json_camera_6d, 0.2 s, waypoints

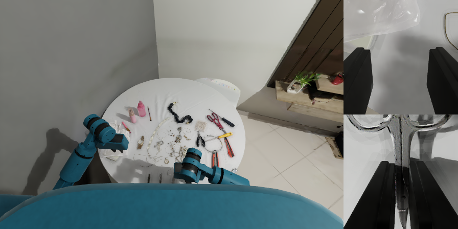R 80 336 772, -1 64 77, -100 -6 4, 7. L -280 185 779, 1 54 84, 100 4 -3, 30. Base. Head 0 50. Camera 833, 1 -65 -76
{"right": {"position": [0.080, 0.336, 0.772], "rotation": [-0.071, 0.764, -0.641, -0.997, -0.058, 0.041], "gripper": 0.007}, "left": {"position": [-0.280, 0.185, 0.779], "rotation": [0.054, -0.843, 0.535, 0.999, 0.042, -0.034], "gripper": 0.030}, "base": [0.000, 0.000, 0.000], "head": [0.000, 0.872]}

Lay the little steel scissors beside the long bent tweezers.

{"right": {"position": [0.073, 0.351, 0.779], "rotation": [-0.049, 0.765, -0.642, -0.999, -0.040, 0.029], "gripper": 0.016}, "left": {"position": [-0.281, 0.185, 0.780], "rotation": [0.051, -0.844, 0.534, 0.999, 0.040, -0.031], "gripper": 0.030}, "base": [0.000, 0.000, 0.000], "head": [0.000, 0.870]}
